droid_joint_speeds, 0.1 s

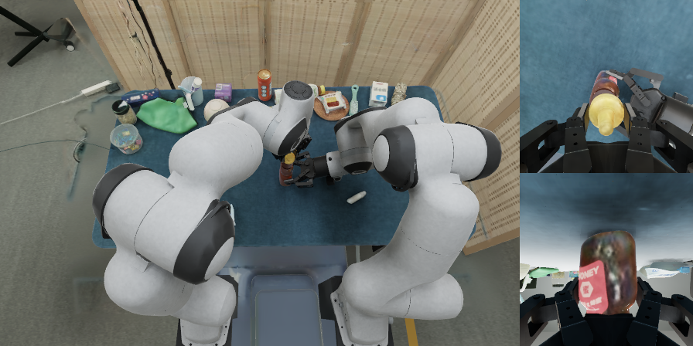R joints -5 29 8 -136 83 115 -27, 425 -28 62, -2 93 -38, -100 -2 1, 58. L joints -17 1 -16 -133 1 134 -100, 429 -25 196, 0 0 -100, 38 -93 0, 38. Camera -45 53 1088, 42 2 -91, 0 -100 -2

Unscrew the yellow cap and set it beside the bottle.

[0.00, 0.00, 0.00, 0.00, 0.00, 0.00, 0.00, 0.78, 0.00, -0.01, 0.00, 0.00, 0.00, 0.00, 0.00, 1.00]
